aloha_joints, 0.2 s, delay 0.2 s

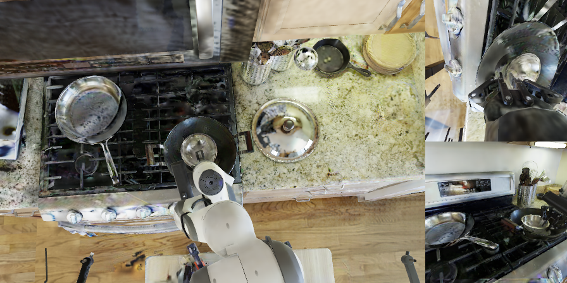R joints 18 5 -4 -160 0 184 92, 443 111 83, 32 8 -94, 92 21 33, 24. Camera 190 93 1421, 25 -2 -97, -5 -100 0
[0.312, 0.080, -0.062, -2.800, -0.008, 3.213, 1.600, 0.27]

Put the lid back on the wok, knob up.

[0.276, -0.300, -0.075, -2.874, -0.051, 2.895, 1.590, 0.27]
